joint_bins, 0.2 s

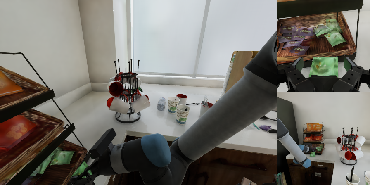R joints -177 -62 126 -211 -69 -10, 601 260 94, 75 41 -51, 45 -89 -5, 85. Camera 277 341 475, 62 -70 -36, -74 -67 1

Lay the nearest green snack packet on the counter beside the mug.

129 131 128 125 127 127 255
